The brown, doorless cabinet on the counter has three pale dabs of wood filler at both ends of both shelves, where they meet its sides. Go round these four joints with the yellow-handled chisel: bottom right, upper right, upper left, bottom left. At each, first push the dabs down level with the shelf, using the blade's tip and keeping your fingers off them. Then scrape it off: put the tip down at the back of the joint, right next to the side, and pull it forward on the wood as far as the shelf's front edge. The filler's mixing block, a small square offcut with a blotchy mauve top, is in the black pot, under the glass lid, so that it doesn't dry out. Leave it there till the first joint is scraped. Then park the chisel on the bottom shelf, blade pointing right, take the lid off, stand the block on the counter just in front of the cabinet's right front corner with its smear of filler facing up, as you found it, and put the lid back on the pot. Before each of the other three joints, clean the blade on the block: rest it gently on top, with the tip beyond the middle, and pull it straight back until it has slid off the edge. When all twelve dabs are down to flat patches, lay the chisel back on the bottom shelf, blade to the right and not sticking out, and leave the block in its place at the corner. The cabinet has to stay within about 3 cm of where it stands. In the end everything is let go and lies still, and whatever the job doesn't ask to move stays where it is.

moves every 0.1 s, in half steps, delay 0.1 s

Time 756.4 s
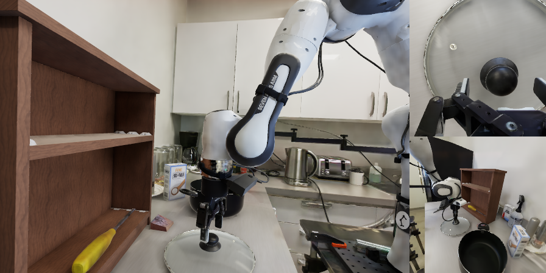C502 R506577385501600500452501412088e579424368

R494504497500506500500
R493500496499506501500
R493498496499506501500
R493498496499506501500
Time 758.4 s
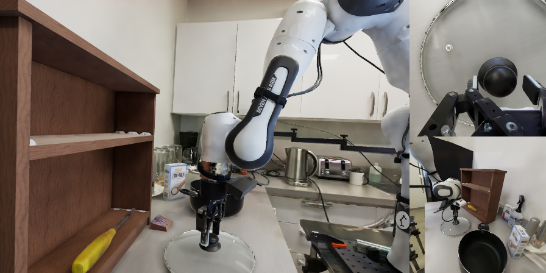C502 R505577384500600500449501414054e578425368

R501498501500500500460
R501500501500498500460
R501498501500498500460
R501498501500498500460
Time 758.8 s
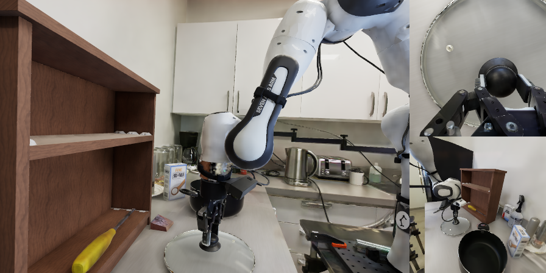C502 R505577384501600500449501414047e578425368

hold
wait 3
R500474500
R500450500
R500408500
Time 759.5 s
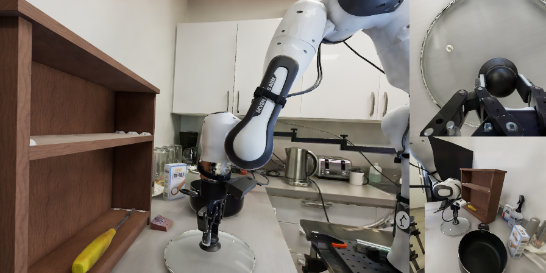C502 R506577384501600500450501414047e579423368

R497368500
R496334501
R496316501
R500356500
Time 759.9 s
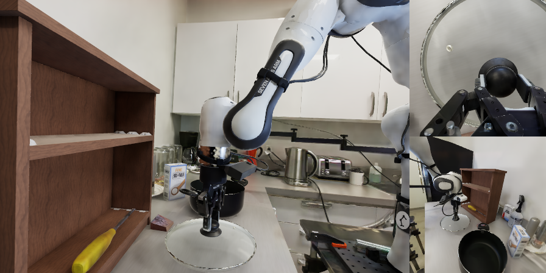C502 R505565385503600499450500413047e586419367

R507370521503502506490
R511382542
R517414568
R516436589
